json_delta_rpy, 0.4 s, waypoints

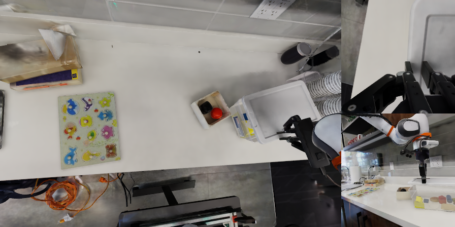R 448 -333 173, -5 1 -100, 96 26 -5, 19. Camera 454 200 700, 16 -17 -97, -4 -99 17

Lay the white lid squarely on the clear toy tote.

{"arm": {"position": {"x": 2.0, "y": 0.8, "z": -20.5}, "rotation": {"roll": 0.1, "pitch": 0.1, "yaw": -0.2}, "grip": 0.00}}
